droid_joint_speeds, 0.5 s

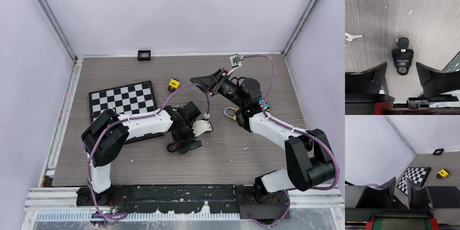R joints 20 82 42 49 -30 49, 353 -58 289, 62 77 14, 61 -37 -70, 33. L joints -55 109 72 -36 7 20, 216 -6 38, 7 -31 -95, -97 -25 1, 82. Camera -172 12 953, 49 2 -87, 0 -100 -3

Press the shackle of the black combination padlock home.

[0.00, 0.00, 0.00, 0.00, 0.00, 0.00, 0.62, -0.01, 0.04, -0.01, 0.04, 0.00, 0.00, 0.05]
